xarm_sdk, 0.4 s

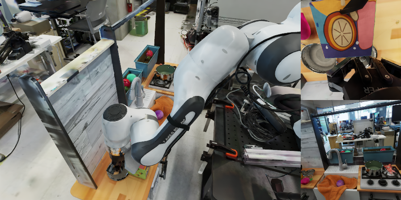R 673 281 183, 6 0 -100, 9 100 0, 28. Camera 437 581 883, 25 -71 -66, -94 -34 1
arm.set_servo_cartesian([673.2, 280.6, 183.2, 179.9, 3.5, 174.5])
arm.set_gripper_position(273)

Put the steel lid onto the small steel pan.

arm.set_servo_cartesian([680.7, 284.1, 177.0, 179.8, 4.9, 175.1])
arm.set_gripper_position(147)
